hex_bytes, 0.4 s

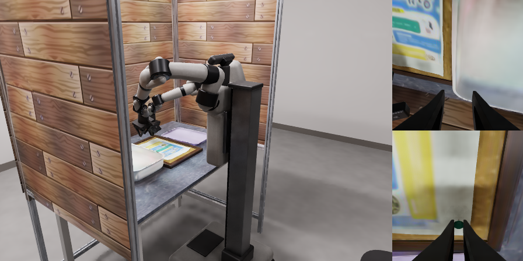R -283 670 1769, 1 100 0, -80 0 60, 9. L -293 565 1501, -16 93 33, -56 19 -81, 29. Base. Camera 739, 0 34 94, 100 0 0

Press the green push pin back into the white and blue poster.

7FF807861800800800F62800800800800800800AA1800800800
